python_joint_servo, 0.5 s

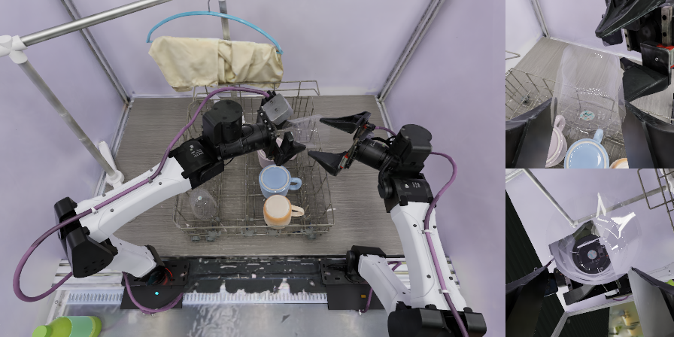R joints -5 51 48 -7 -58 106, 252 -162 364, 59 80 -8, -37 18 -91, 88. L joints -53 85 80 -1 15 5, 262 -101 363, 38 -92 -10, -92 -38 -5, 69. Camera -112 -6 856, 50 1 -87, -1 -100 -1
right.servo_j([-0.090, 0.887, 0.846, -0.116, -1.009, 1.851])
right.gripper.move(0.088)
left.servo_j([-0.925, 1.489, 1.404, -0.022, 0.266, 0.085])
left.gripper.move(0.069)

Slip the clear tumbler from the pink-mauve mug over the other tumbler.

right.servo_j([-0.360, 0.824, 0.869, -0.321, -1.261, 1.737])
right.gripper.move(0.089)
left.servo_j([-0.906, 1.412, 1.419, -0.337, 0.257, 0.228])
left.gripper.move(0.027)
